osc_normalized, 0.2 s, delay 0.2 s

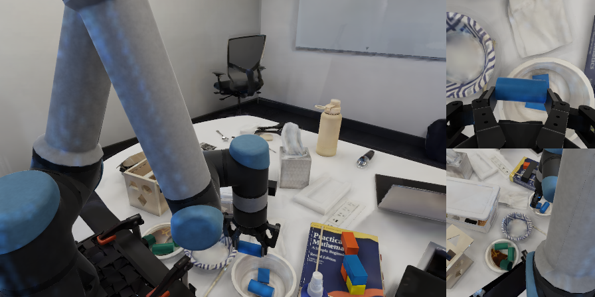R 384 -137 113, 10 6 -99, 42 -91 -1, 56. Camera -28 -458 641, 64 63 -44, 69 -72 -3

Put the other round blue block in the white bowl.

[-0.004, -0.020, -0.106, -0.004, 0.013, -0.019, -0.07]
